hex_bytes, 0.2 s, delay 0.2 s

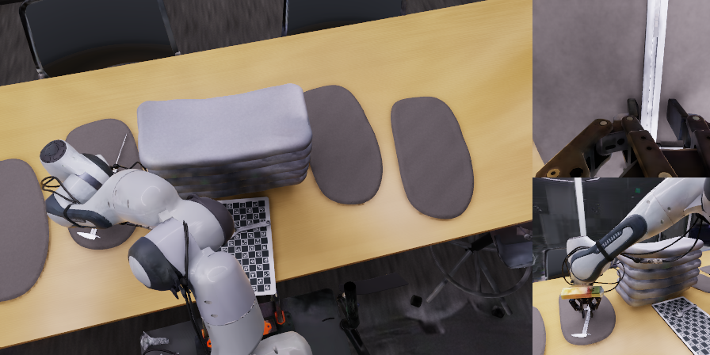R -495 1276 489, 2 100 -2, -99 2 16, 34. Camera 1299, 2 91 42, 100 -2 0

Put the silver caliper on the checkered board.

8008008008008008009B8
